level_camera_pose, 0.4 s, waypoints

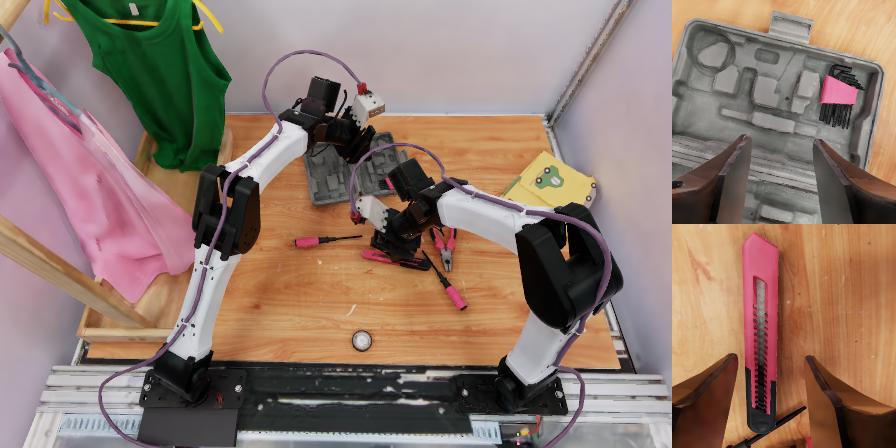R 116 810 412, -42 90 10, 20 -1 98, 46. L 57 751 653, 76 56 32, 40 -2 -92, 41. Camera 854, -2 86 51, 100 2 0
R529703353458590510520499598046 L514688413576556532540498408041

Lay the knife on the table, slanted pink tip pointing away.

R530707352460591507520502598046
